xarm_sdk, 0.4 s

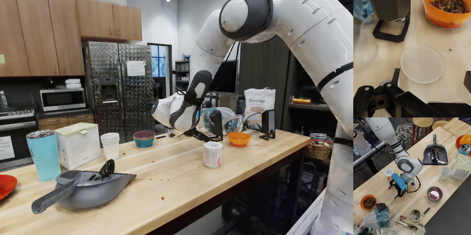R 569 -143 40, -16 -78 -60, -98 18 3, 88. Camera -27 520 385, 76 -60 -24, -63 -78 -2
arm.set_servo_cartesian([568.8, -142.6, 40.2, 176.9, -52.9, -97.7])
arm.set_gripper_position(849)

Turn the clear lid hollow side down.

arm.set_servo_cartesian([572.6, -152.1, 26.6, 179.6, -58.0, -99.8])
